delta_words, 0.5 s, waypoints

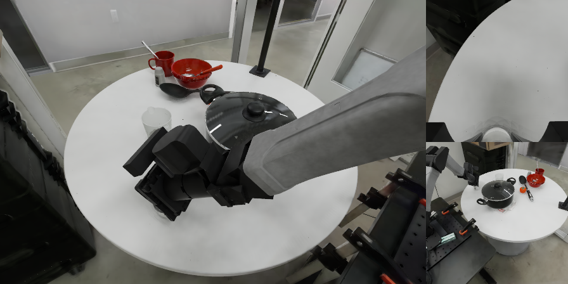R -82 430 220, -68 68 27, 38 1 93, 37. Camera 459, 4 72 69, 100 -6 0

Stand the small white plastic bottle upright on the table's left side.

R left 7 up 3 near 3 tipaway 1 ccw 1 tipleft 1 close 4
